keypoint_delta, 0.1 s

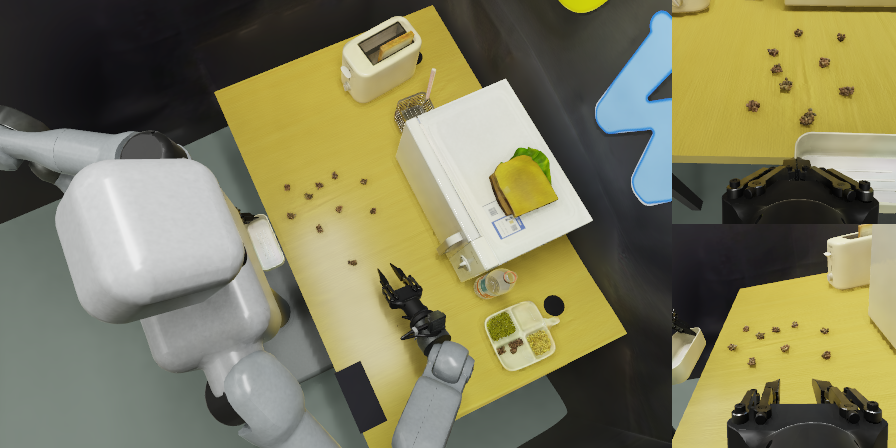R 133 1230 192, -42 49 77, 91 16 39, 38. L -231 1305 354, 63 73 25, 40 -4 -91, 1. Camera 1361, 0 97 25, 100 0 0

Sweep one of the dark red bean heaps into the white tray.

R496513509510498507491494499 L496509495498501505501501496
